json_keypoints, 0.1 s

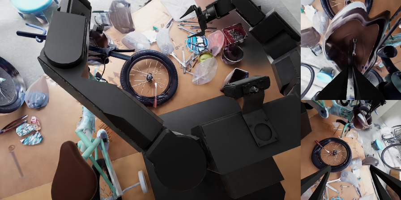R 528 -91 475, 15 82 -55, 83 20 53, 95. L 599 386 499, 13 3 -99, -86 50 -9, 10. Camera 36 256 1075, 29 -10 -95, -31 -95 0
{"right": {"points": [510.1, -190.4, 540.3, 480.7, -102.8, 444.6, 575.4, -80.1, 504.9]}, "left": {"points": [584.1, 382.0, 617.9, 586.4, 393.0, 497.5, 612.1, 378.3, 500.3]}}

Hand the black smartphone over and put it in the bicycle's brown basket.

{"right": {"points": [507.4, -191.2, 538.5, 477.5, -104.6, 442.0, 572.4, -81.0, 502.1]}, "left": {"points": [585.1, 382.5, 617.8, 591.2, 390.7, 497.9, 608.6, 380.9, 499.7]}}
